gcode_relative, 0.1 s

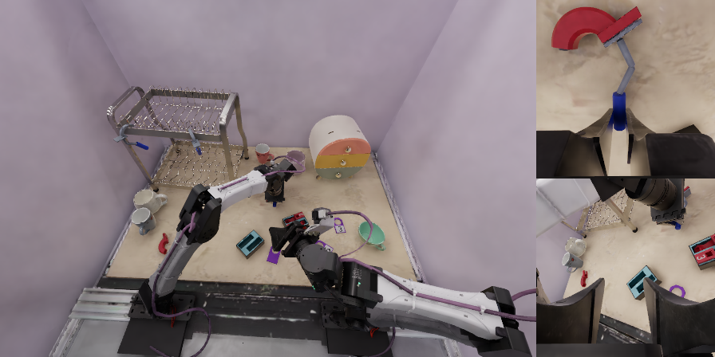R 178 -66 234, 88 42 -22, 21 -77 -60, 49. L 407 -47 37, 45 -4 -89, -4 -100 2, 15. Camera -91 -47 801, 63 4 -78, 4 -100 -1

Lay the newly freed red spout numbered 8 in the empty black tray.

T1 G91 G1 X0.0 Y0.0 Z0.0 A0.0 B0.0 C0.0 S49.2
T2 G91 G1 X-11.7 Y6.1 Z1.9 A-1.0 B0.3 C-0.1 S0.0
